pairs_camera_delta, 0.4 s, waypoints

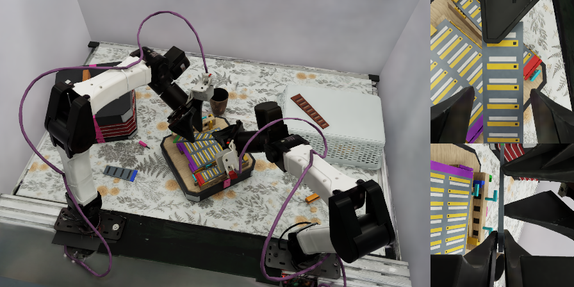R 0 -20 980, -90 4 43, -28 -81 -51, 4. L -53 -32 995, 69 68 24, -33 59 -74, 50. Camera 988, 1 -57 -82

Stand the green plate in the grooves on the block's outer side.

R: position x=+5 y=-1 z=+1 rotation rx=-6.7 ry=-0.4 rz=+3.4 grip=-4 | L: position x=-20 y=-44 z=-3 rotation rx=+6.6 ry=-3.0 rz=-2.6 grip=-8
